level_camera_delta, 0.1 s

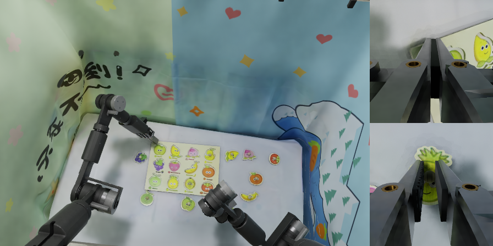R 179 1268 321, 32 93 20, 55 -1 -84, 11. L -116 1293 635, 50 87 -3, 82 -48 -31, 0. Camera 1316, 1 87 49, 100 -1 0

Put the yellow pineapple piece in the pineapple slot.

R496491502501499502495 L500500500
